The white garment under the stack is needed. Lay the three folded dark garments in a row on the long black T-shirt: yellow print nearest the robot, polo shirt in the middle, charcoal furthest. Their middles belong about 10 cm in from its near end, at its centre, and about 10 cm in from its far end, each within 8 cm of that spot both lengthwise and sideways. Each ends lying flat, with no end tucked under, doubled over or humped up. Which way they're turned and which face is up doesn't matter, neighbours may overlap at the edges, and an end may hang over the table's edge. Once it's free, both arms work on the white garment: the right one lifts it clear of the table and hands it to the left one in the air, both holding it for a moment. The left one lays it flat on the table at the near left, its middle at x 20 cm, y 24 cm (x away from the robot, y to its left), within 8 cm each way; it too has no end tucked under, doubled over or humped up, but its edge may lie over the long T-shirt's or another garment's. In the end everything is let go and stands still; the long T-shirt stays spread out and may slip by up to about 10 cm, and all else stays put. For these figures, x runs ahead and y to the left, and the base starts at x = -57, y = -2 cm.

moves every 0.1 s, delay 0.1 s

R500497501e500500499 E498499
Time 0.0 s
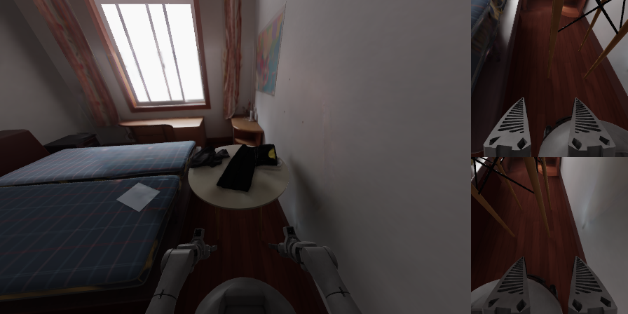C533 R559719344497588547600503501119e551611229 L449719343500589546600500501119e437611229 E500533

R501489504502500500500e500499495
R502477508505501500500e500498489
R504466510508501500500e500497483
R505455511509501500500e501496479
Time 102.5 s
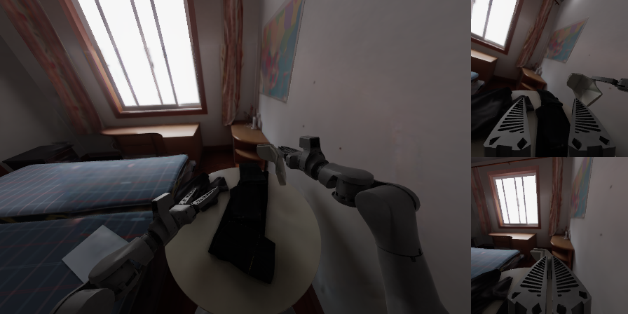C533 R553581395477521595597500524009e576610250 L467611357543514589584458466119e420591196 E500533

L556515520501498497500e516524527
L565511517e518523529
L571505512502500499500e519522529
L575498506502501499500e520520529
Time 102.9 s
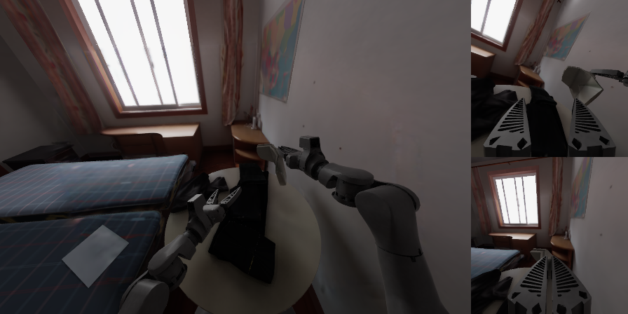C533 R553581395477521595597500524009e576610250 L493618363542513590583455467119e427600206 E500533

L576493500503502499500e520517528
L573487495504503499500e519514526
L567484491505503500500e518512524
L559482488505502500500e516509520
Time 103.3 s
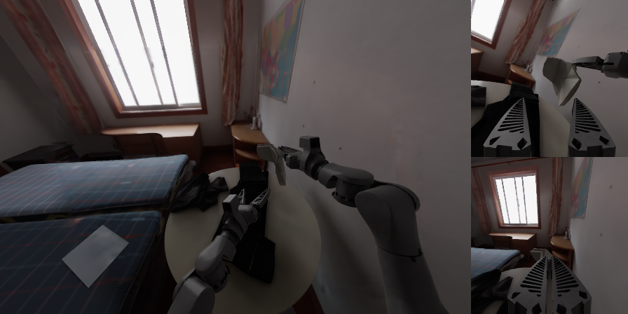C533 R553581395477521595597500524009e576610250 L525616361546509588581455462119e434606216 E500533

L548483487504502500500e513507517
L534486489503502500500e509505512
L519491494e506503507
L507496499e503501504
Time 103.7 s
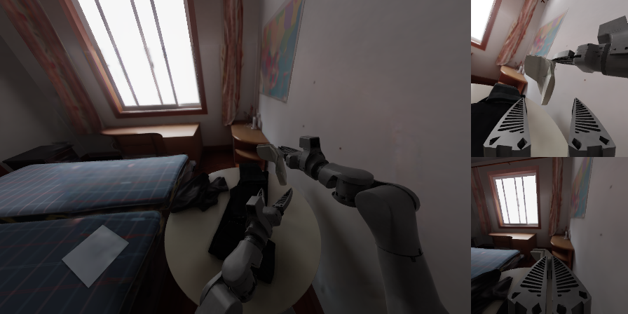C533 R553581395477521595597500524009e576610250 L543611356549505587580457458119e439608222 E500533

L501498501
hold
hold
hold
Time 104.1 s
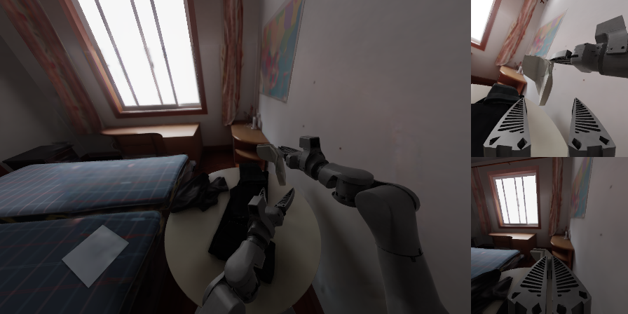C533 R553581395477521595597500524009e576610250 L544610356549505587580457457119e440609223 E500533

hold
hold
hold
hold
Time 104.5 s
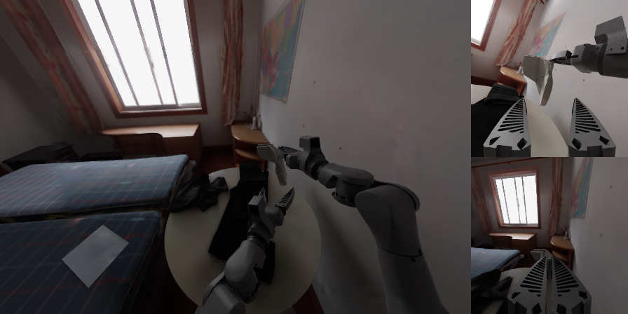C533 R553581395477521595597500524009e576610250 L544610356549505587580457457119e440609223 E500533

hold
hold
hold
hold
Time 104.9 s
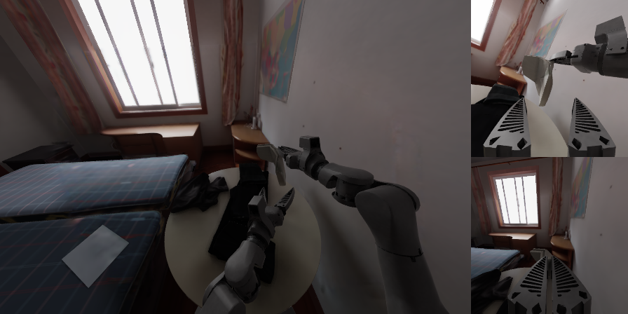C533 R553581395477521595597500524009e576610250 L544610356549505587580457457119e440609223 E500533

hold
hold
hold
hold
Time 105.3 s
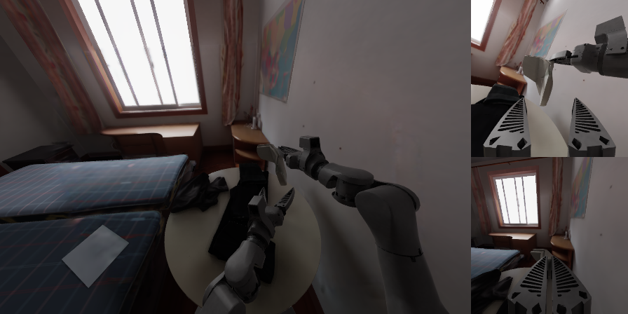C533 R553581395477521595597500524009e576610250 L544610356549505587580457457119e440609223 E500533

hold
hold
hold
hold
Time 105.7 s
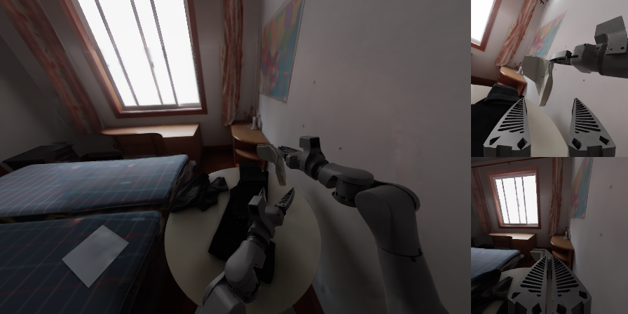C533 R553581395477521595597500524009e576610250 L544610356549505587580457457119e440609223 E500533

hold
hold
hold
hold
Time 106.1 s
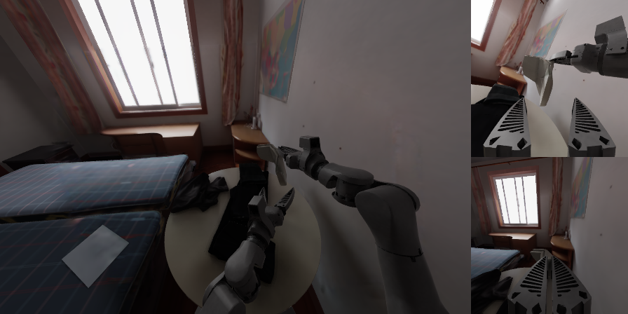C533 R553581395477521595597500524009e576610250 L544610356549505587580457457119e440609223 E500533

hold
hold
hold
hold
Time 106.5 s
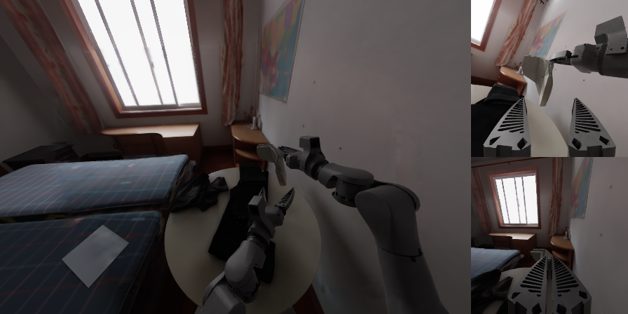C533 R553581395477521595597500524009e576610250 L544610356549505587580457457119e440609223 E500533

hold
hold
hold
hold
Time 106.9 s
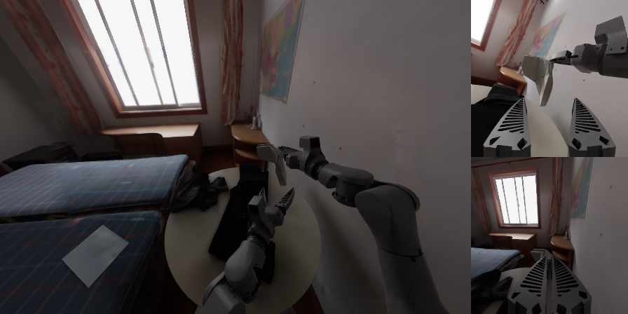C533 R553581395477521595597500524009e576610250 L544610356549505587580457457119e440609224 E500533

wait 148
L503503509e504502508
L512508531501499500500e516507527
L523509556e530509549
L531502569e537506562
L532493565e535500561
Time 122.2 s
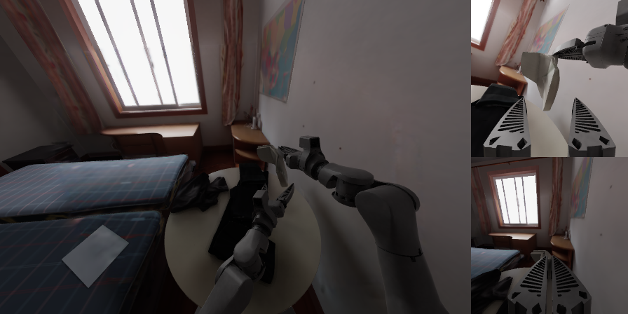C533 R553581395477521595597500524009e576610250 L550614370548505588581458458119e447611234 E500533

L526490545501501499500e525497544
L513492521e511498520
L504497506
hold
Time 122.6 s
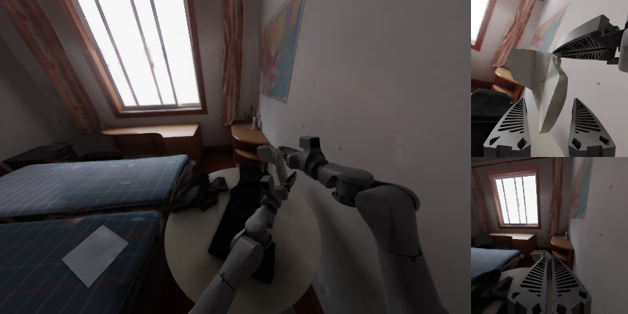C533 R553581395477521595597500524009e576610250 L557612384548503587580458457119e455610249 E500533

L500502500
L500502500
hold
hold
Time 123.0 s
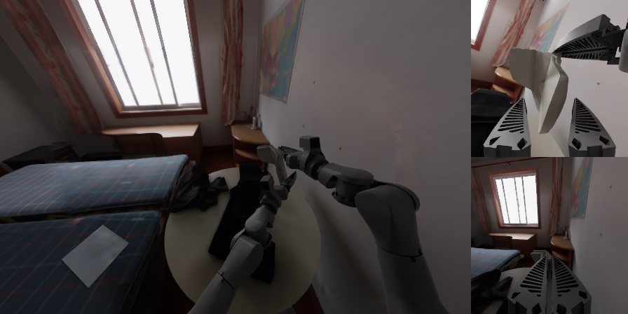C533 R553581395477521595597500524009e576610250 L558612385549503587580458457119e455610250 E500533

hold
hold
hold
L500500500500500500460
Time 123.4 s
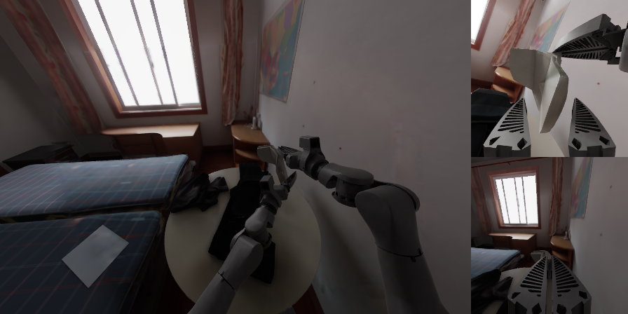C533 R553581395477521595597500524009e576610250 L558612385549504587580458457119e455610250 E500533

L500500500500500500460
L500500500500500500460
L500500500500500500460
L500500500500500500460
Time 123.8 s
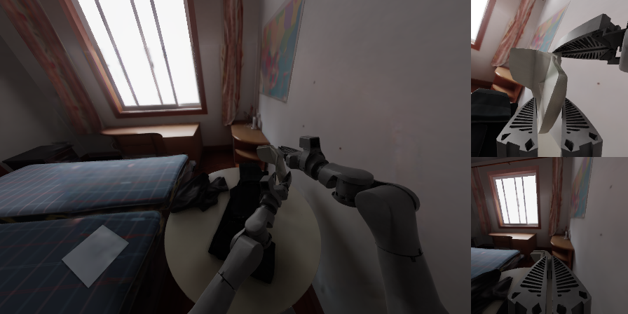C533 R553581395477521595597500524009e576610250 L558612385549504587580458457055e455610250 E500533

L500500500500500500460
L500501500500500500465
L500501500500500500466
L500500500500500500466
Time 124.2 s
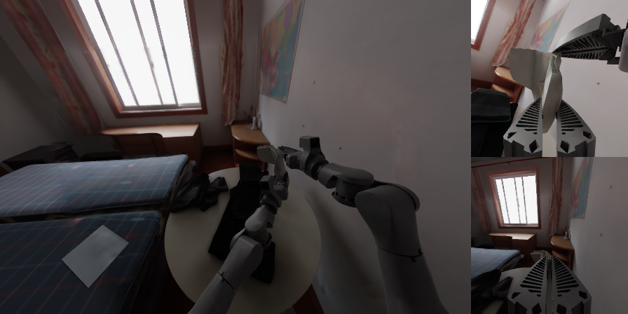C533 R553581395477521595597500524009e576610250 L558612384549503587580458457035e455610250 E500533

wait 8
R500494500502499499540
R500488500504499498540
R501485500505500497540 L500500500500500500468
R501485500505500497518 L500499500500500500470
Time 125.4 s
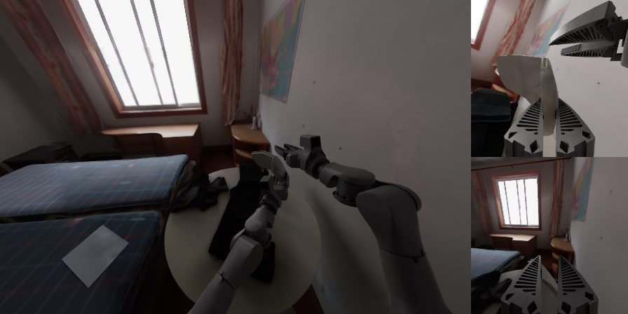C533 R553578396476518595597497524047e577610250 L558612384549504587580458457030e455610250 E500533

R499485499504499497509 L500499500500500500471
R499486499504499497500 L500499500500500500471
R500488500504499497500
R500494500
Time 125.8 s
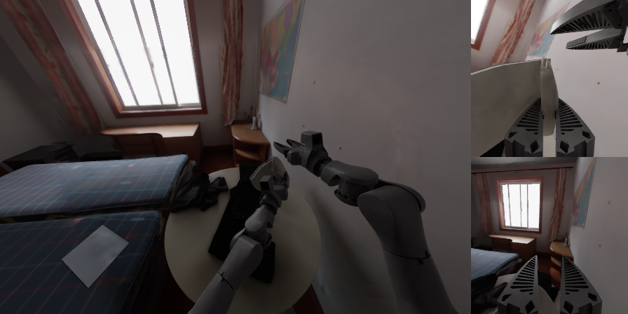C533 R552572395476514596596492525059e580609249 L558612384549504587580458457030e455610250 E500533

hold
hold
hold
hold
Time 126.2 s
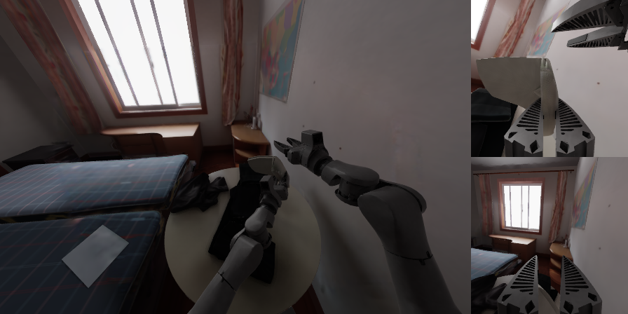C533 R552571395476512596596491525059e581609249 L558612384549504587580458457030e455610250 E500533

hold
hold
hold
hold
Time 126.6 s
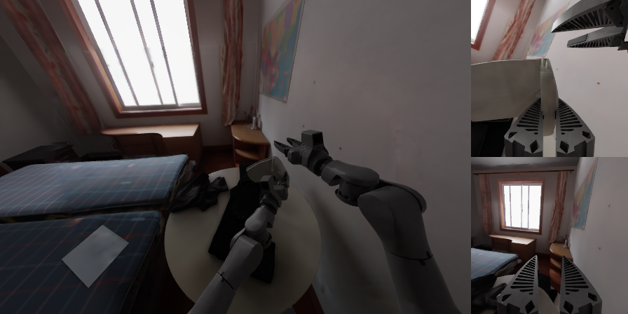C533 R552571395476513596596491525059e581609249 L558612384549504587580458457030e455610249 E500533

L494501500499499499490e497501497
L476501501496497495490e490502490
L453503499493494491490e481502479
L435502494491491489490e472502469
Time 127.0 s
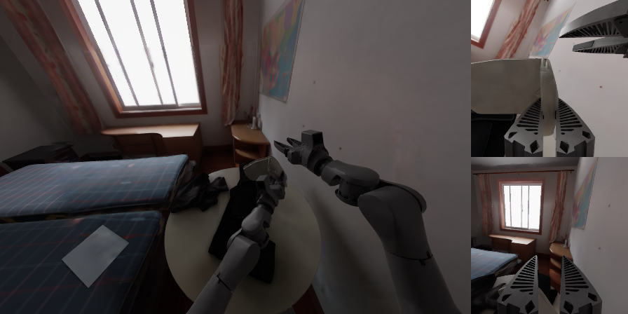C533 R552571395476513596596491525059e581609249 L551611385546504589579452461030e452611246 E500533

L427500486490491487490e465499462
L425494478489492486490e461495458
L431488470490494485490e458490455
L444480462491497486490e458485456
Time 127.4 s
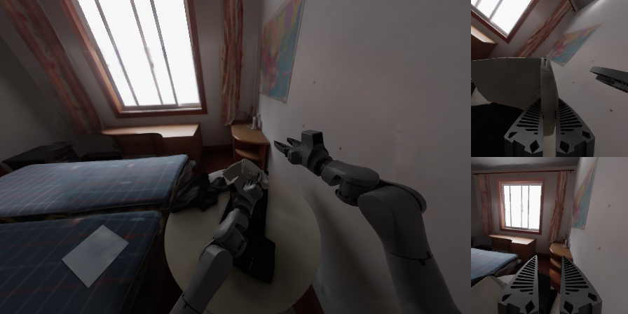C533 R552571395476513596596491525059e581609249 L521609380536509593570432479030e439610232 E500533

L458475458492499487490e460482459
L475471457493502489490e464480465
L487472459494504491490e470480472
L496477466496504494490e477483479
